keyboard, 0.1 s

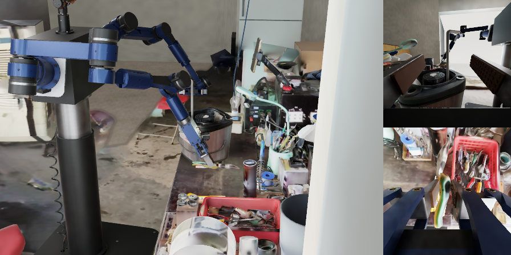R 70 776 1606, 50 87 -6, -4 -5 -100, 21. L 6 675 2155, -3 -26 -97, -100 0 3, 74. Camera 969, 0 37 93, 100 0 0

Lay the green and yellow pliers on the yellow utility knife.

R> a2 f26 w16 i3 e1 x21
